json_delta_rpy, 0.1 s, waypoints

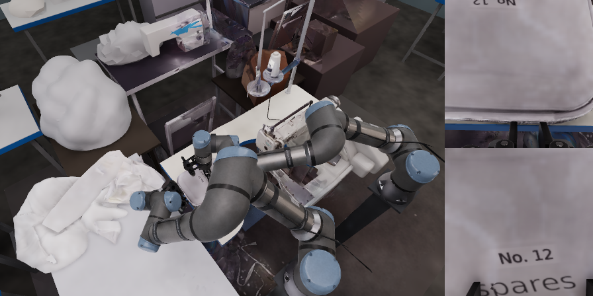R 627 307 65, 0 1 -100, 100 -9 0, 88. L 589 459 37, 0 -58 -81, -100 0 0, 22. Camera 66 626 1201, 46 -35 -81, -62 -79 -1

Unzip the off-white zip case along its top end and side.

{"right": {"position": {"x": -1.0, "y": -1.3, "z": -2.4}, "rotation": {"roll": -0.5, "pitch": -0.1, "yaw": 0.3}}, "left": {"position": {"x": -23.5, "y": -1.0, "z": -0.4}, "rotation": {"roll": 0.0, "pitch": 0.0, "yaw": 3.1}, "grip": 0.24}}
